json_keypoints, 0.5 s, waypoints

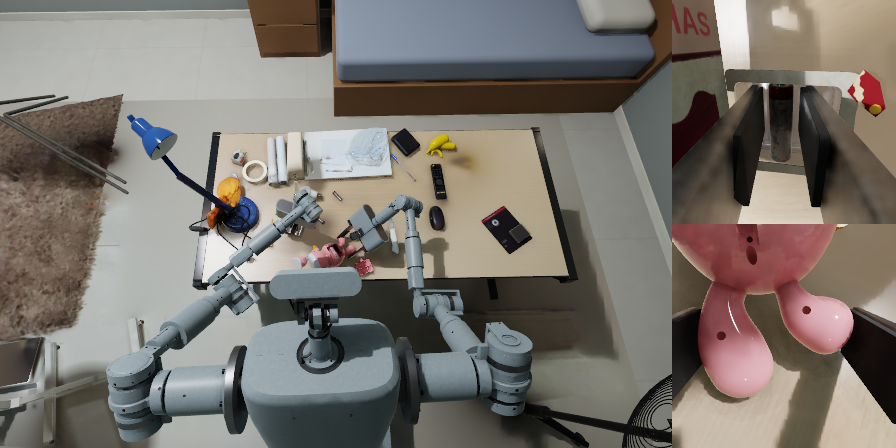R 471 -93 21, -23 60 -77, 91 42 6, 81. L 565 104 21, 6 15 -99, -35 -92 -17, 20. Camera 23 -27 1402, 36 -2 -93, -5 -100 0
{"right": {"points": [498.4, -165.6, 112.9, 425.0, -114.6, 18.2, 516.6, -72.2, 23.9]}, "left": {"points": [557.7, 86.0, 139.3, 558.2, 85.8, 17.6, 572.5, 122.8, 24.2]}}

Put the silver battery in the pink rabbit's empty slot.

{"right": {"points": [498.4, -165.6, 112.9, 427.1, -113.6, 18.3, 514.5, -73.2, 23.8]}, "left": {"points": [558.6, 86.5, 137.8, 561.3, 92.2, 17.2, 571.0, 117.6, 21.7]}}
